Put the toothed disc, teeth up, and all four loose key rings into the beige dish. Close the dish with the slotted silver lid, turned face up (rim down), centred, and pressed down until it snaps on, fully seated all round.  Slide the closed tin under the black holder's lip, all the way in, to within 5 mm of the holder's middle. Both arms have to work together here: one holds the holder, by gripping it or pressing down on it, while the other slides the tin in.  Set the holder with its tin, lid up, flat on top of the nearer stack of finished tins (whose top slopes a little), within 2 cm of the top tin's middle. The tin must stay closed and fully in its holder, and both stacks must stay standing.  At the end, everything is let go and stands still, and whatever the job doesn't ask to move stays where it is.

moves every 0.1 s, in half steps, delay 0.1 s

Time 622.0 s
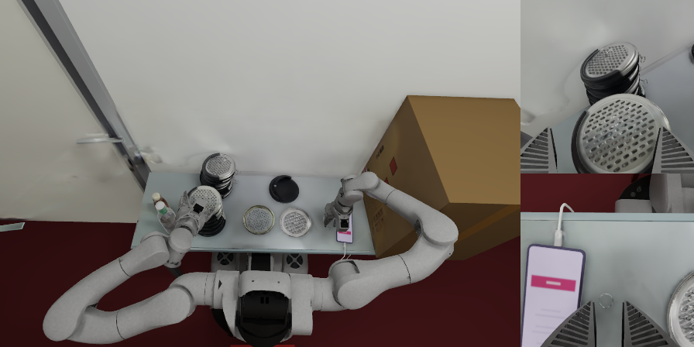C558 R588817373501600499400501502031e632706313 L447770387506562578586536465119e378709269

R506502497
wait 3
R500506500500500500493
R500510500500500500493
R499512499
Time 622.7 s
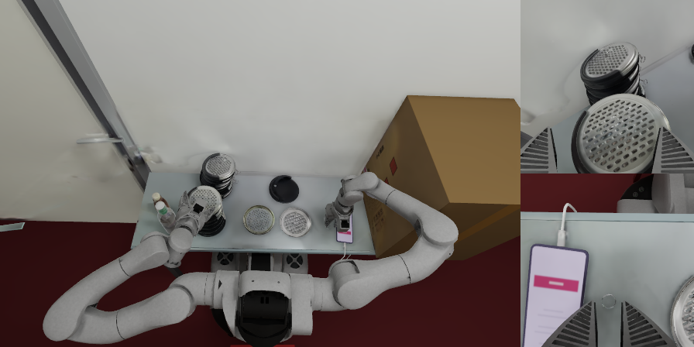C558 R589818373502600499400502502026e632706313 L447770387506562578586536465119e378709269

R497512500
R497512500e496488510
R497510500e496486510
R499502510
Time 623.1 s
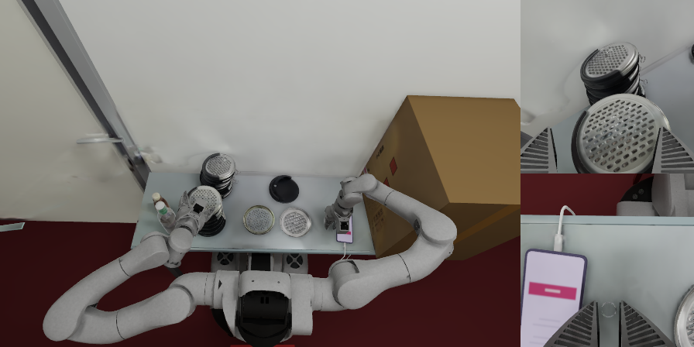C558 R589821372502600498400502502024e632706313 L447770387506562578586536465119e378709269

R499504507
R500508503
R499508501
R499508501
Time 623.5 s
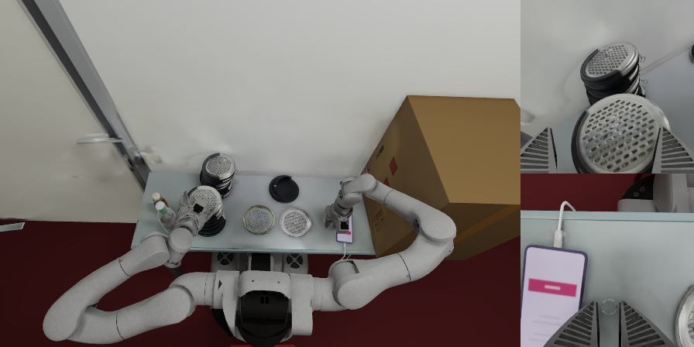C558 R589821372502600499400502501024e632705314 L447770387506562578586536465119e378709269

R499506501
R497506503
R497506503
R497506503
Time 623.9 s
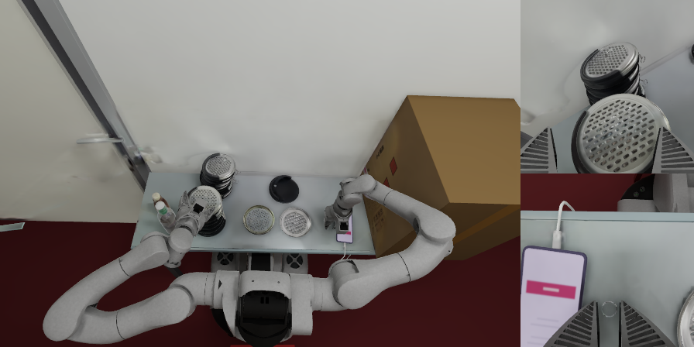C558 R589822372502600499400502501024e632705314 L447770387506562578586536465119e378709269

R499506504
R499506504
R499504504
R497502506
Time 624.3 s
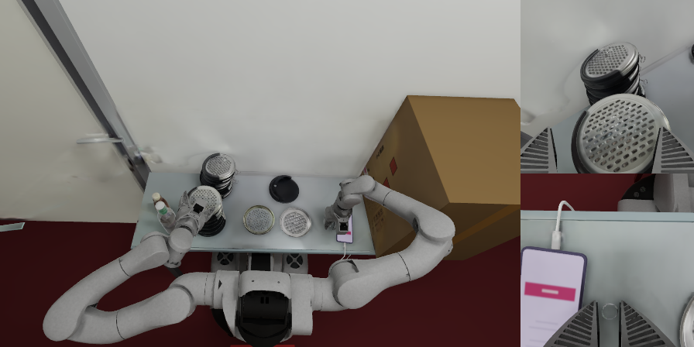C558 R589823372502600498400502501024e632705314 L447770387506562578586536465119e378709269

R497504506
R496504504
R497502503
R499502504
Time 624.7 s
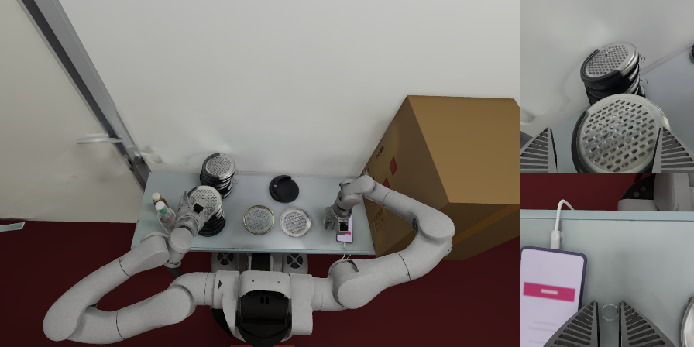C558 R589824372502600498400502501024e632705315 L447770387506562578586536465119e378709269

R499502504
R497500503
R496500504
R499502504
R499502504
R497500503
R497500503
R499502504
R499502504
R497500503
R497500503
R499502504500500500490
R499502504500500500490
R499500504500500500495
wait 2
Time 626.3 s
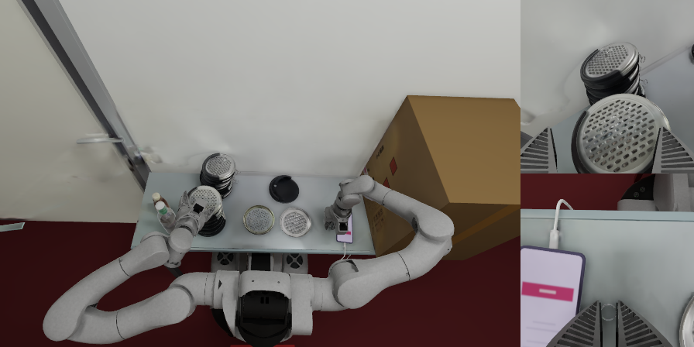C558 R589824372502600498400502501017e632705315 L447770387506562578586536465119e378709269

hold
R500488503
R500476503
R499474501
R499486501
R499494499
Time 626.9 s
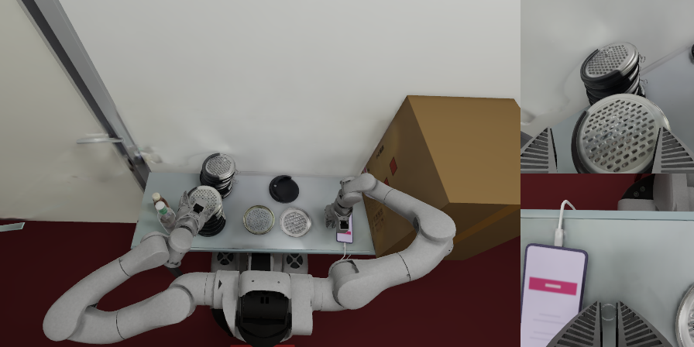C558 R589821373502600499400502501017e632704314 L447770387506562578586536465119e378709269

R497498497
hold
hold
hold
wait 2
